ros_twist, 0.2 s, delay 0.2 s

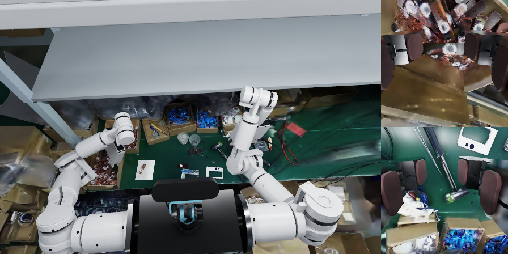R 413 -268 138, -2 18 -98, -10 98 18, 57. L 403 465 69, -11 45 -89, -88 -46 -12, 57. Camera -101 -11 1277, 52 -2 -86, -6 -100 -2

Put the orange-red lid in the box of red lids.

right_twist: {linear: {x: 0.000, y: 0.000, z: 0.000}, angular: {x: 0.00, y: 0.00, z: 0.00}}
right_gripper: {position: 0.057}
left_twist: {linear: {x: -0.006, y: -0.004, z: -0.002}, angular: {x: 0.02, y: 0.02, z: 0.01}}
left_gripper: {position: 0.084}
